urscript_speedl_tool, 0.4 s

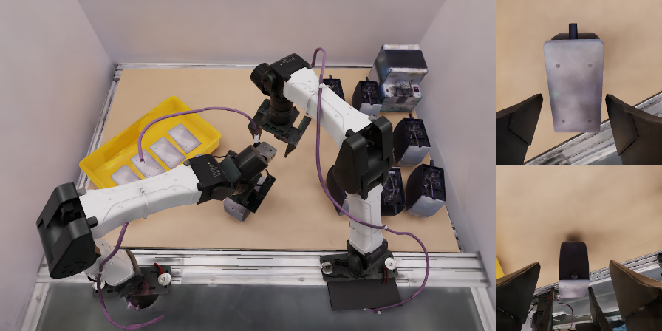R 62 695 437, 3 100 2, 87 -2 -49, 88. L -21 724 312, 27 85 45, 82 4 -57, 79. Camera 842, -1 88 47, 100 1 0

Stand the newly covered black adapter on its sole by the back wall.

speedl(in_tool([0.272, 0.029, 0.045, 0.21, 0.55, -0.51]), a=5) # right
rq_move(0) # right
speedl(in_tool([0.015, -0.001, 0.020, 0.00, -0.95, -0.01]), a=5) # left
rq_move(24) # left
